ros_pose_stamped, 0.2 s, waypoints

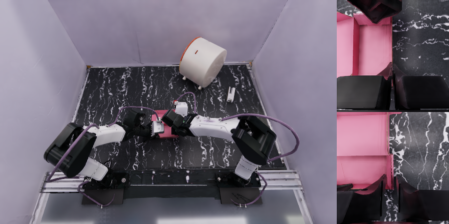R 252 -34 42, 59 4 -81, 4 -100 -2, 23. L 210 71 28, 6 -81 -58, -100 -4 -4, 1. Camera -127 16 856, 51 0 -86, -1 -100 0
right_pose: {position: {x: 0.2520, y: -0.0340, z: 0.0418}, orientation: {x: -0.951, y: -0.014, z: -0.308, w: 0.015}}
right_gripper: {position: 0.0228}
left_pose: {position: {x: 0.2103, y: 0.0706, z: 0.0279}, orientation: {x: 0.636, y: -0.622, z: 0.341, w: 0.304}}
left_gripper: {position: 0.0012}

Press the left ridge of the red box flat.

right_pose: {position: {x: 0.2576, y: -0.0342, z: 0.0377}, orientation: {x: -0.947, y: -0.016, z: -0.321, w: 0.011}}
right_gripper: {position: 0.0220}
left_gripper: {position: 0.0000}
